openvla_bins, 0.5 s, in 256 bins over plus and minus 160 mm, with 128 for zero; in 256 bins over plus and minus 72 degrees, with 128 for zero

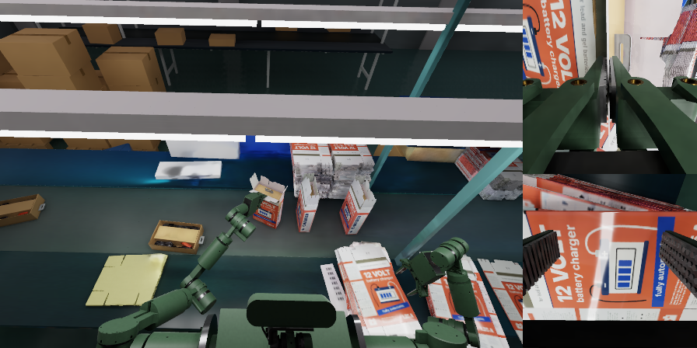R 617 478 1039, -10 69 71, 14 72 -68, 84. L 14 121 1256, 38 -12 92, 29 -93 -24, 2. Camera 1292, 1 -69 -72

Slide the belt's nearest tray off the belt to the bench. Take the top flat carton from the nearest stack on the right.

128 128 128 128 128 128 254 121 130 109 128 128 128 125
